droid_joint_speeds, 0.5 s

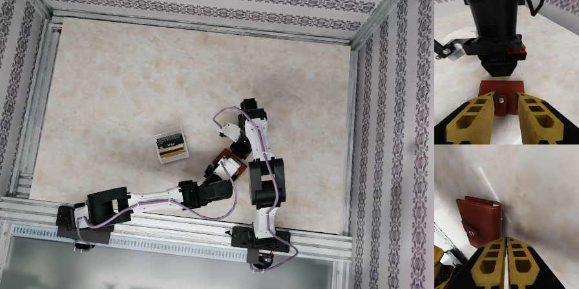R joints 11 117 79 -68 -14 -50, 288 -201 25, -31 17 -94, 81 -47 -35, 0. L joints -71 119 76 -2 -29 -28, 229 -173 74, 65 -45 -62, -55 -83 2, 29. Camera 55 -150 1451, 18 2 -98, 11 -99 0

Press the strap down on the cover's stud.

[0.00, 0.00, 0.00, 0.00, 0.00, 0.00, 1.00, 0.00, 0.03, 0.00, 0.03, 0.01, -0.01, 0.69]
